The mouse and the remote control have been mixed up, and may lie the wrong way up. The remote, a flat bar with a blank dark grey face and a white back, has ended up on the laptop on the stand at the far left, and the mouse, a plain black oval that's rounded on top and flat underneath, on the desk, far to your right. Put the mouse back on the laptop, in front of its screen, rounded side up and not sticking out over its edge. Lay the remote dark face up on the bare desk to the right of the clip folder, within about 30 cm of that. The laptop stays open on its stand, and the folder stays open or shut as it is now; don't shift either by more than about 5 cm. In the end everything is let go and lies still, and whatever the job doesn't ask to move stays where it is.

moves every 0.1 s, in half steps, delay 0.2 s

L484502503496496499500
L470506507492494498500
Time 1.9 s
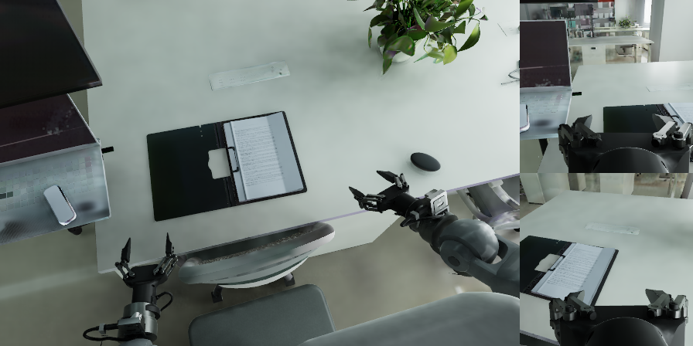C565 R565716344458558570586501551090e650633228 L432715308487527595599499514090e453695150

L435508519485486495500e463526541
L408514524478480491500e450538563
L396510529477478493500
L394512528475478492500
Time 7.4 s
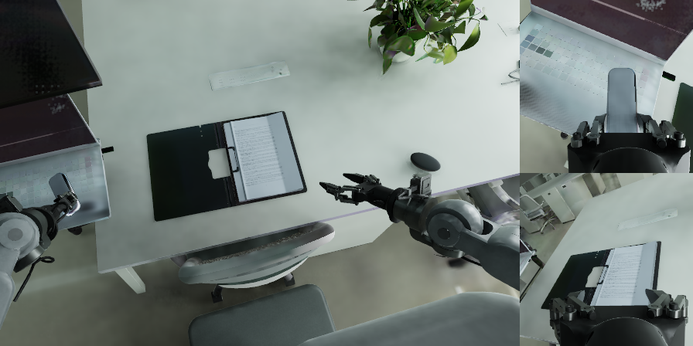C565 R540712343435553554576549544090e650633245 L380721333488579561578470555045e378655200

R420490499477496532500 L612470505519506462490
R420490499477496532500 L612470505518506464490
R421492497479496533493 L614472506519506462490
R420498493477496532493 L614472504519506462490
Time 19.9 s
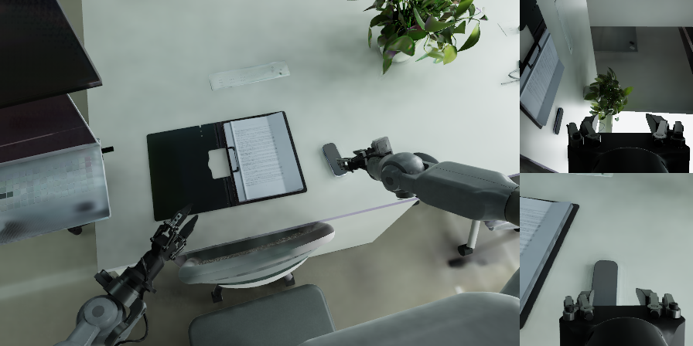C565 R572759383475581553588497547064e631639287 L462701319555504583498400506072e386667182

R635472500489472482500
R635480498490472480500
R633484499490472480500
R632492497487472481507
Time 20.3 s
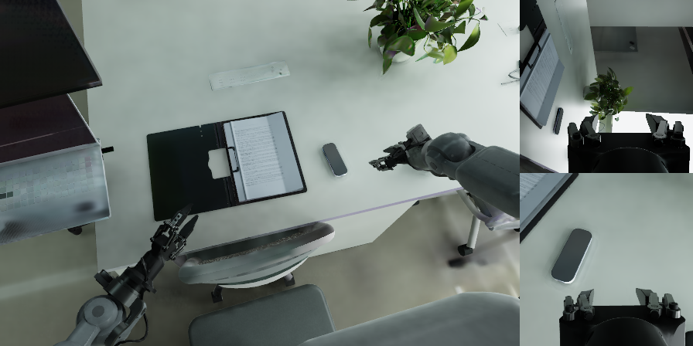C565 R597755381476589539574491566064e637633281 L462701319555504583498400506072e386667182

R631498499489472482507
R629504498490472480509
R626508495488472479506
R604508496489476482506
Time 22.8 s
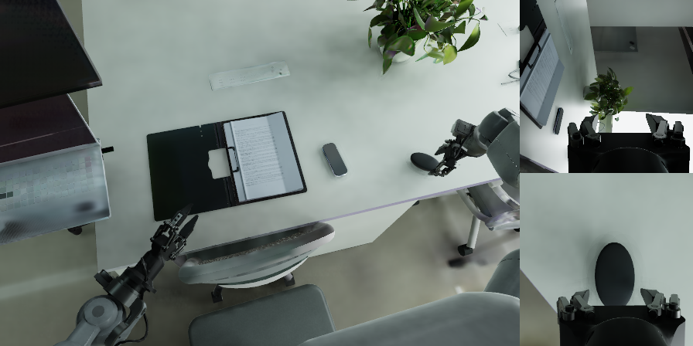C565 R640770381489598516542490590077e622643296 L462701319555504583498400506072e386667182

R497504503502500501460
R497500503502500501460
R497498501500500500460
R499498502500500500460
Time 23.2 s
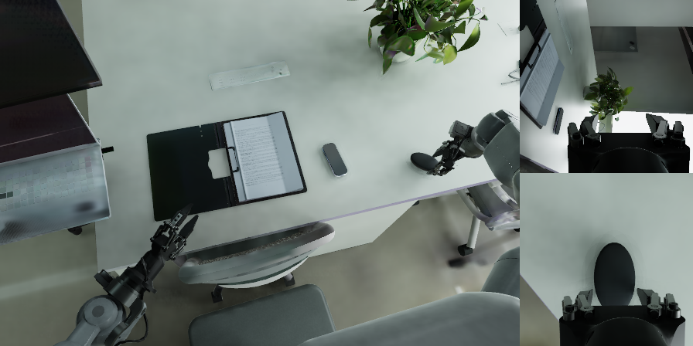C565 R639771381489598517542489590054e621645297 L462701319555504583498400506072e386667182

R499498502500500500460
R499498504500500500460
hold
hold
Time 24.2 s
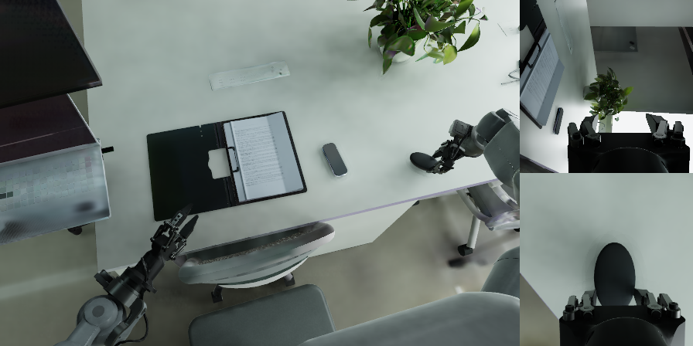C565 R638769381487598515543491590054e622643296 L462702319556504583498400506072e386668182

R464414494492510518490 L501498521502506501500
R446416491489512522490 L504500520501506503500
R415430485487514527490 L501498521503506503500
R394442482486514529490 L504500520504508501500
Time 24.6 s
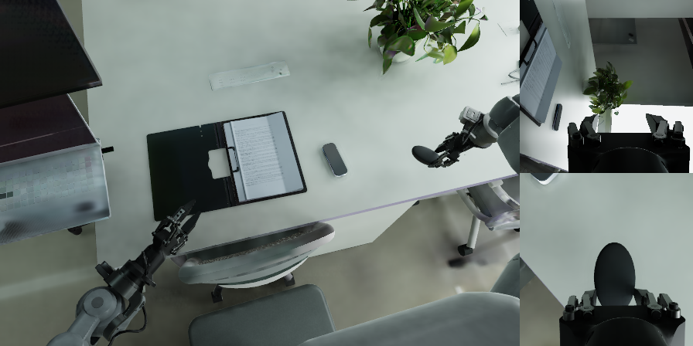C565 R631755378477597509550504587054e626636294 L463701322560503580499400505072e388671185

R384452475484514529490 L501500521502506501500
R384454475484514529490 L501500521501506503500
R384454475486512531490 L504498520503508503500
R385454473486514529490 L502498520504506501500
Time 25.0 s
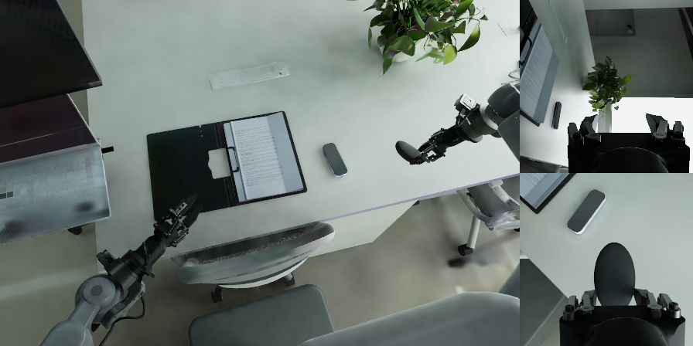C565 R609744373458591502556524579054e628632292 L465702326564503576500400504072e389675189

R385456471484514529490 L502500520502506501500
R383454470484514529490 L504498520502506501500
R383456470484514529490 L501498521503506503500e496500532
R383456470484514529490 L502500520503508503500e493496535
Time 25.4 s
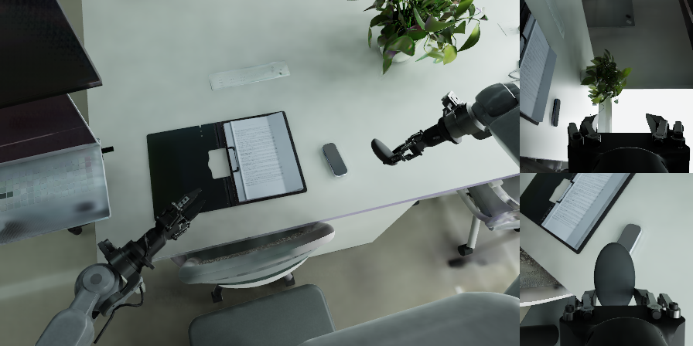C565 R585735368440580497557545568054e631631289 L466701329568502573501400502072e389677194

R384460468484512530490 L502498520504508501500
R385464464484512530490 L501498521502506501500
R387466465482514528490e503494497 L504500520502506501500
R386466463482514528490e500490500 L501500521503506503500e493492535
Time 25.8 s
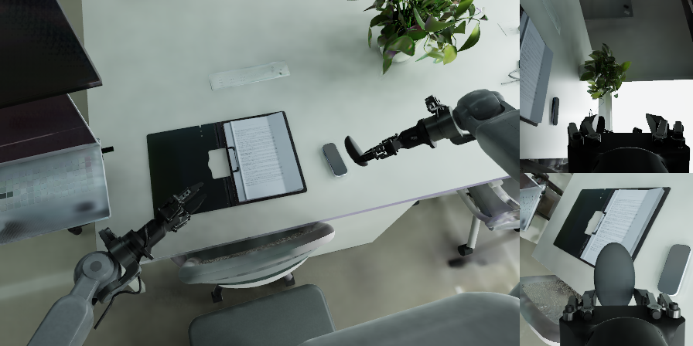C565 R561726363424565497552564557054e632631287 L467701333572501569502400500072e389678200

R386466463483512526490 L501498521504506501505e489486539
R382464463482512528490 L501498521503506503505
R382468463482512530490 L502500520501508503505
R380472461482512530490 L504498520502508501500
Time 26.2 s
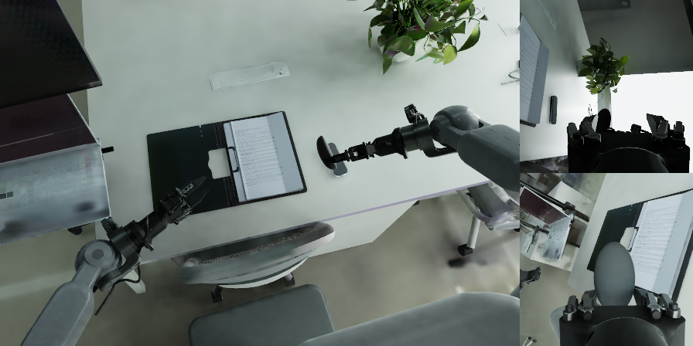C565 R538718358412548499543580542054e632631287 L468702336575501566503400498076e389678206

R378472460482512528490 L501498521504506501500e493486540
R379472458482512528490e480506523 L501498521504506501500e489478541
R379470458482512530490e474510529 L499500521501506503500
R378474456481510527490 L501500521501506503500
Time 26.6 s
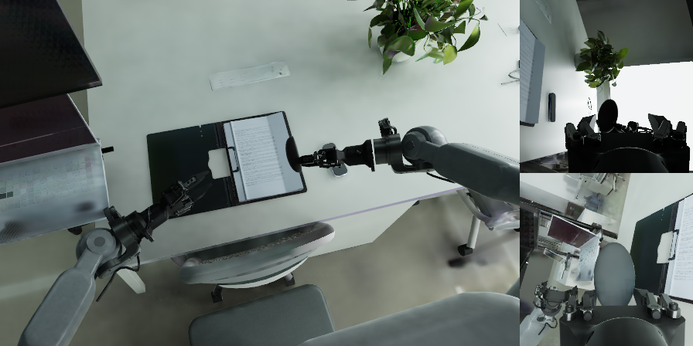C565 R515711353404528505528592528054e630634290 L470701340579501561504400496078e389677213

R376472455482510528490 L503498516502506501500
R376472455482512530490 L501496515502504501500e491478533
R394478459484510524490 L498498512e486470529
R410484460485506520490 L498500508501502503500
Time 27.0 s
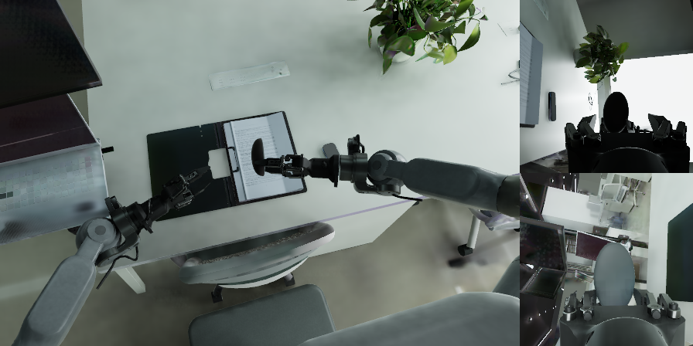C565 R491704348401508514510598515054e624638295 L471701343582500558504400495078e389676218

R439488474489504513490 L494500504
R459492478493500508490 L497498503
R482496490 L499496502e490480511
R494500494e501514496 Le490480511
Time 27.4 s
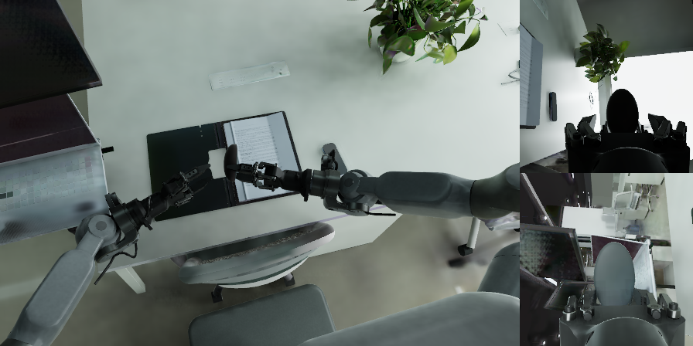C565 R478701343402500518501600507054e619643299 L470702344582501557505400495078e387673221

Re504512493 L496498501
hold
hold
hold
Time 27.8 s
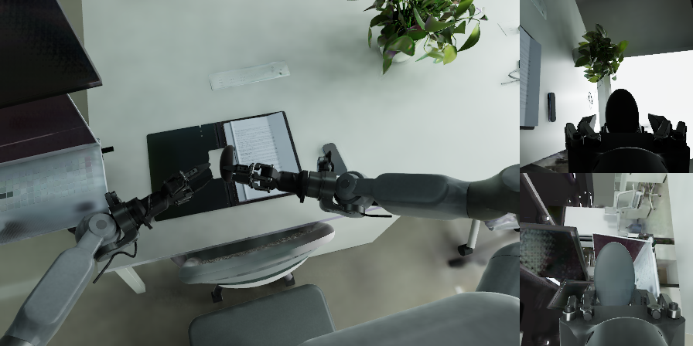C565 R477701342402499517500600507054e618645299 L470701344582501557505400495078e387671222

hold
hold
hold
hold
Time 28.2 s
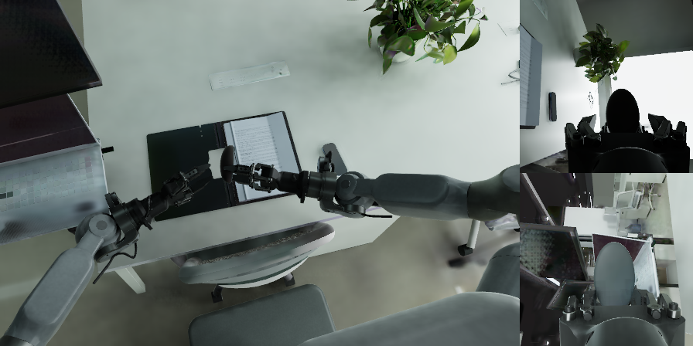C565 R478701342402499517500600507054e619645299 L470701344582501557505400495078e387671222

hold
L517500512
L532500523
L542500526
L533502521e506496532
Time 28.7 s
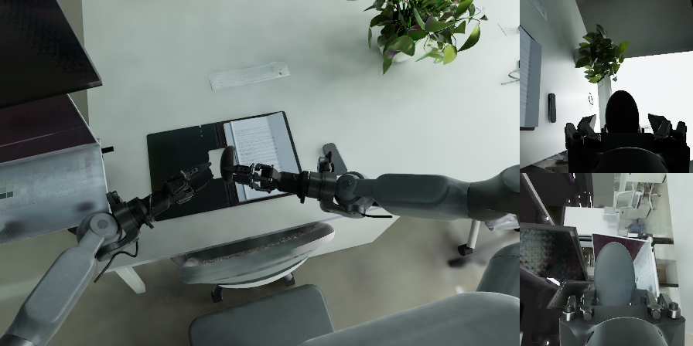C565 R478701342402499517500600507054e619645299 L473701346582501557505400495078e387671224

L526502517e503488530
L516502509
L514502509
L511504510
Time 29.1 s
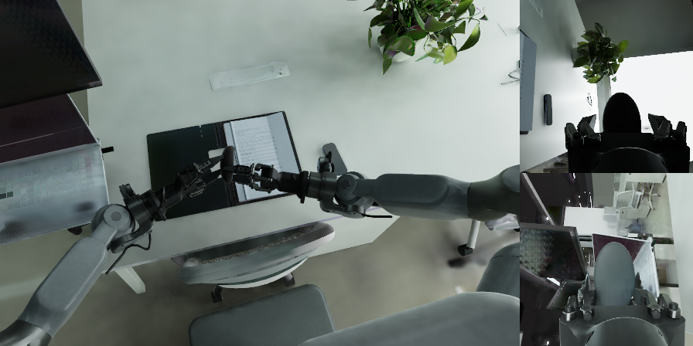C565 R478701342402499517500600507054e619645299 L479701349582501557505400495078e389671229

L516502509
L514502509e499486521
L514502509e499482523
L514502509
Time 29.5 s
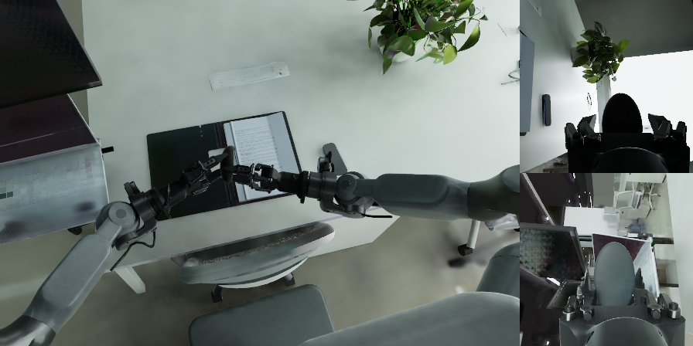C565 R478701342402499517500600507054e619645299 L481701351582501557504400495078e389671231

L510502508
L505502504502500501460
L501504503501500503460
L502504501500500500460
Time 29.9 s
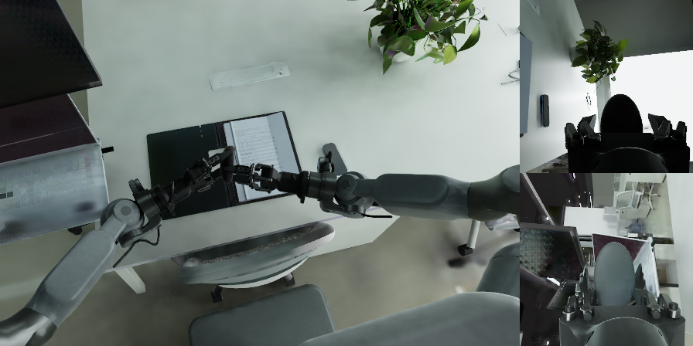C565 R478701342402499517500600507054e619645299 L483701352582501557505400494068e389670234

L503502499500500500460
L503502499500500500460
L503502499500500500460
hold
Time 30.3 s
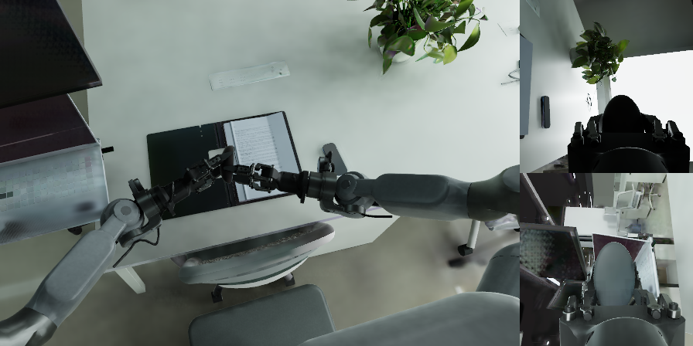C565 R478701342402499517500600507054e619645299 L482701352582501557505400494058e389670234

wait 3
R498498499500500500527
R498498499500500500527
R500498500500500500524
R499500502502500501508
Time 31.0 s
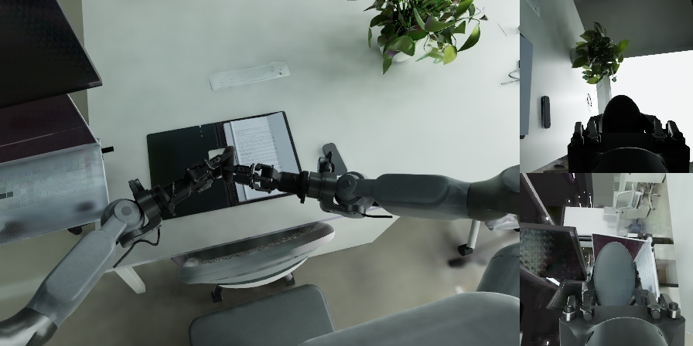C565 R477701342401499517500600507072e619645299 L483701352582501557505400494058e390670234

hold
hold
hold
hold
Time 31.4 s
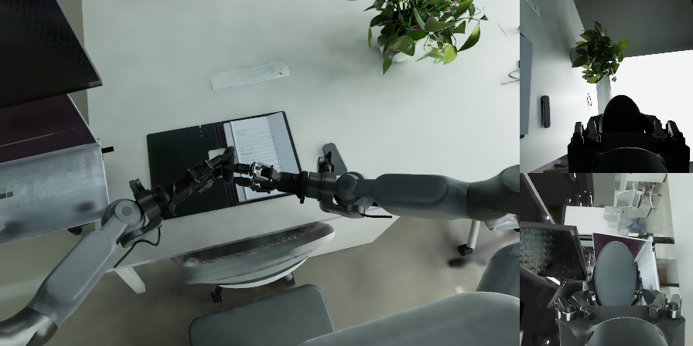C565 R477701342401499517500600507080e619645299 L483701352582501557505400494058e389670234

R511500499 L486498504
R522500497 L473498506
R549502493 L436496510499500502490
R567502488 L409494514501500504490
R577504490 L387500518502496520490
R579502490 L382506512502496532490e466438489
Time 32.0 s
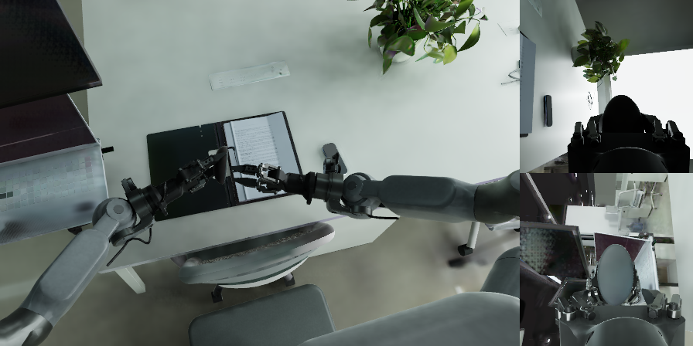C565 R485701340401498517500600508080e623643295 L473701353583502556506400494058e387666233

R568500491498502499505 L380506505501498540490e463428486
R557500493498502499505 L384510500501500547490
R535498495 L384512500501498547490
R524498497 L386510500501498547490
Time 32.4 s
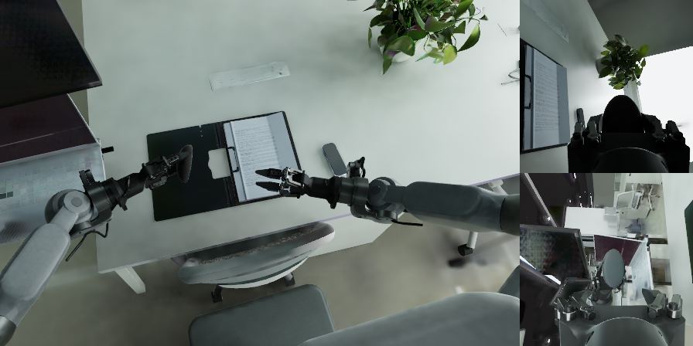C565 R498702338401499517500600507083e630641289 L450704353578524557534406494058e382656230

R511498497 L384512500501498547490
R504498499 L384510500501498547490
L382514499501498547490
L385516498501498547490
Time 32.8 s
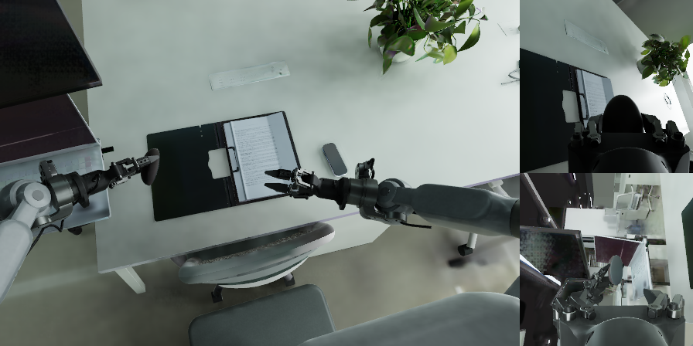C565 R501702338402499518500600507084e632640287 L427708353565549558563423494058e378646226

L382518499501498547490
L385516498501498547490
L382518499501498547490
L385518498501498547490e497468497
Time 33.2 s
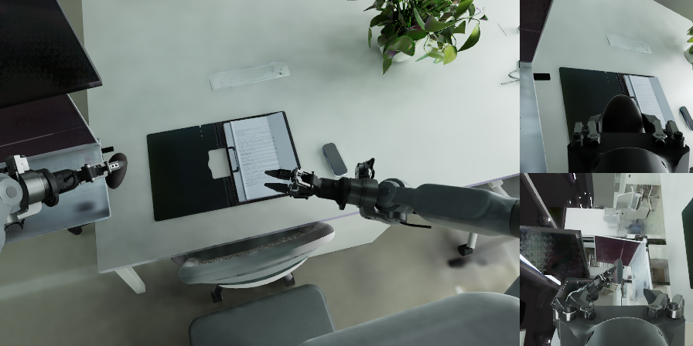C565 R501702338402499517500600507084e632640287 L404713352544568559586449493058e376638225

L384520500501498547490e496468499
L383520497501498547490
L385528498502498545490
L389536497501498540490
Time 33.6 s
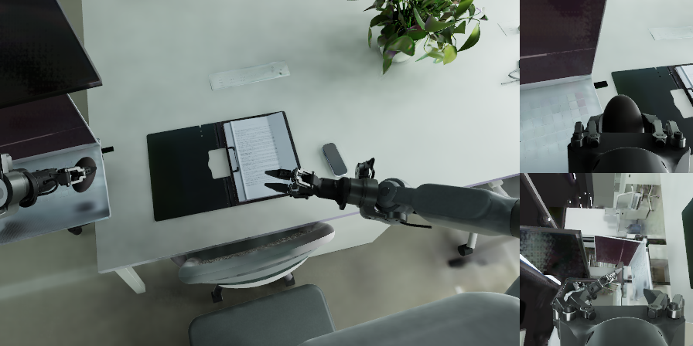C565 R501702338402499517500600507084e632640287 L381718352519578559598481494058e376634225

L410554498501498530490
L429570500500498519490
L451576496497498510490
L463566498
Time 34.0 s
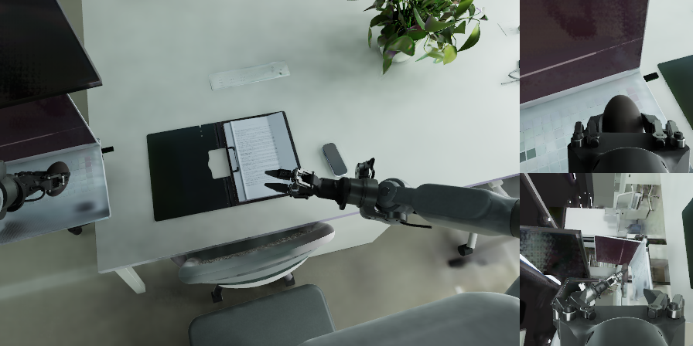C565 R501702338402499517500600507084e632640287 L362727352501579561600504494058e376635227

L479542501
L484528499
L490512499
L496504499
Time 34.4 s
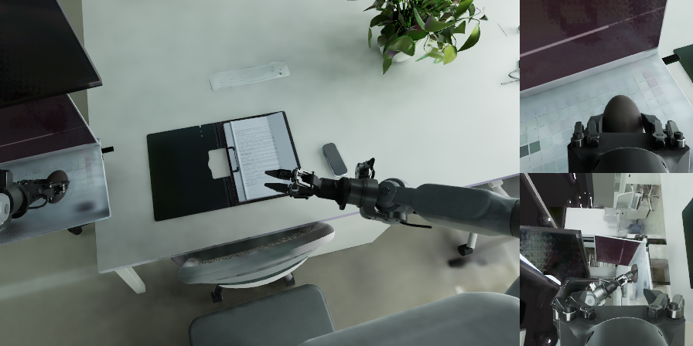C565 R501702338402499517500600507084e632640287 L357737352499580560600505495058e378638231

hold
hold
L498506499
L497512501
L498512499
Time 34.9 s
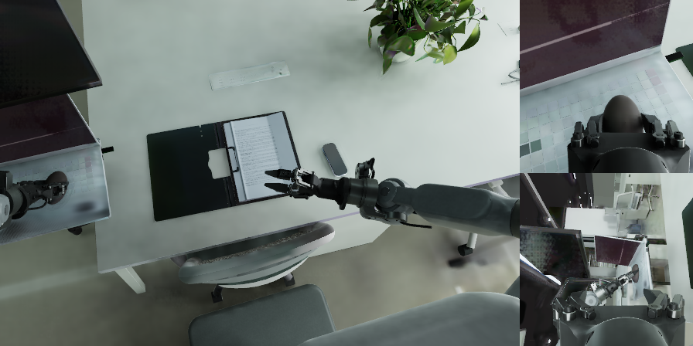C565 R501702338402499517500600507084e632640287 L357738352499580560600505495058e378639231

L500512500
L499514502
L500512500
L500510500503500499490
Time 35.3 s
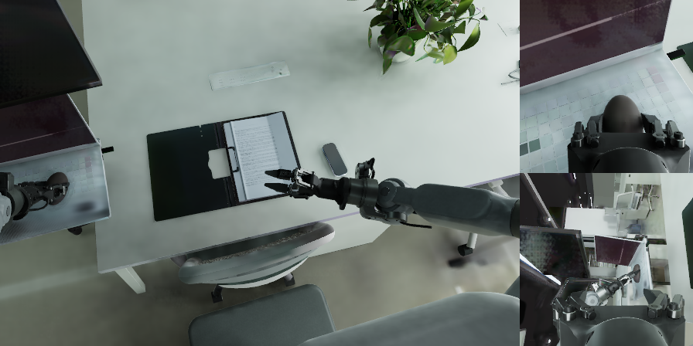C565 R501702338402499517500600507084e632640287 L357740352499580560600505495058e378640232

L498512499
L499512497
L500500500
hold
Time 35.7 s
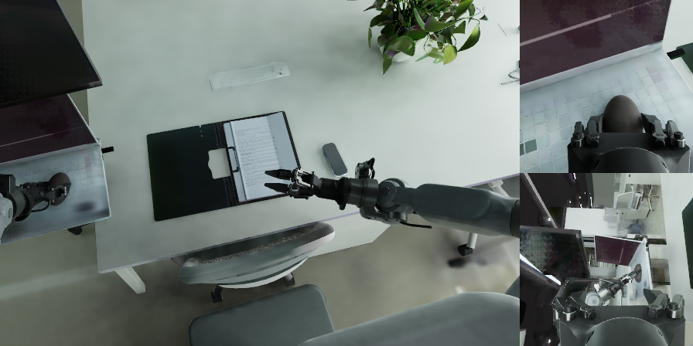C565 R501702338402499517500600507084e632640287 L357741352500579561600504495058e378640232

L501500498
hold
L501500498500500500521
L501500498501500498521
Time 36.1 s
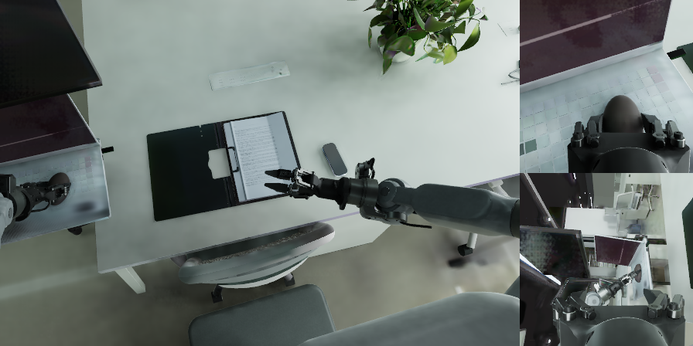C565 R501702338402499517500600507084e632640287 L357741352499579561600505495058e378640232

L501500498501500498518
L498500499500500500506
hold
hold
